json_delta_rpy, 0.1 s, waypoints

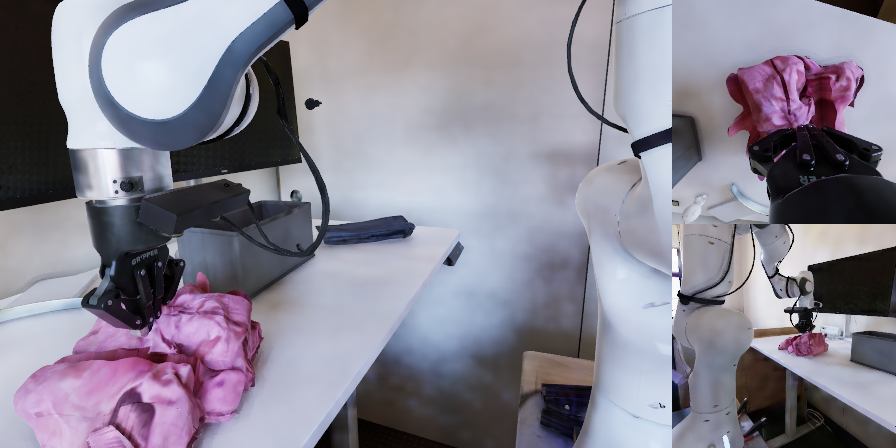R 509 243 69, 3 0 -100, -18 98 -1, 0. Camera 133 512 291, 44 -87 -23, -90 -44 -4

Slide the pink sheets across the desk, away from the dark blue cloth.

{"arm": {"position": {"x": 5.7, "y": 23.9, "z": -8.3}, "rotation": {"roll": 0.5, "pitch": 2.0, "yaw": -0.6}}}
